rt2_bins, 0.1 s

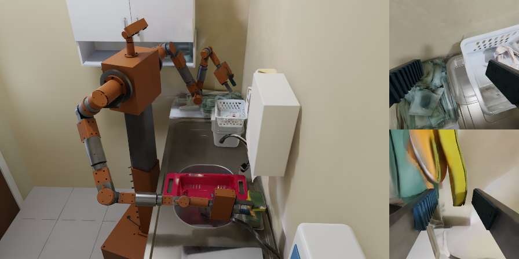R 703 -323 274, 95 30 -12, 12 2 99, 49. L 412 512 428, 58 0 -81, 0 -100 0, 88. Camera 785 -1243 1306, -28 78 -56, 94 34 0

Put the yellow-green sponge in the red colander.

0 132 132 127 129 127 128 116 128 128 128 128 128 128 0
